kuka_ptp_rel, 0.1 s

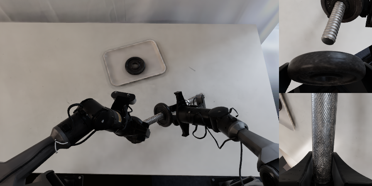R joints 14 88 -35 87 29 10, 272 -77 109, 33 63 -70, -80 -21 -57, 24. L joints -49 76 -59 -18 57 -20, 177 48 207, 5 -40 -92, -34 -87 36, 94. Camera -14 21 930, 41 1 -91, 1 -100 -1

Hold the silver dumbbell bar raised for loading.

R: PTP_REL {A1 -0.02, A2 0.09, A3 -0.05, A4 -0.10, A5 0.01, A6 -0.06}
R: GRIP(0.0)
L: GRIP(75.0)
